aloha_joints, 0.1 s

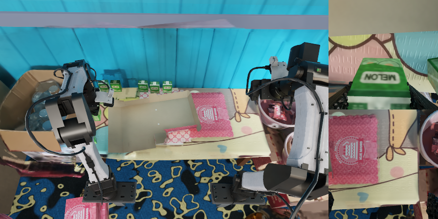R joints -14 77 99 -84 -5 -11, 277 -310 318, 47 -1 -88, -3 -100 0, 94. L joints 16 108 90 -73 0 100, 333 357 116, -3 -1 -100, -100 -9 3, 49. Camera -147 49 854, 55 -1 -83, 1 -100 1
[0.276, 1.890, 1.573, -1.281, 0.000, 1.744, 0.52, -0.244, 1.352, 1.734, -1.464, -0.095, -0.199, 1.00]

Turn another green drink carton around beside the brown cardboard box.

[0.302, 1.876, 1.467, -1.169, -0.008, 1.867, 0.45, -0.244, 1.352, 1.734, -1.464, -0.095, -0.199, 1.00]
